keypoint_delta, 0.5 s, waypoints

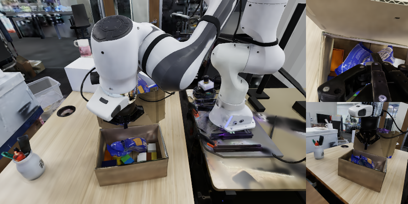R -96 383 375, -7 96 27, 96 -1 28, 0. Camera 537, 0 60 80, 100 0 0

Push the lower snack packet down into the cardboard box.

R500516502495499499504499502
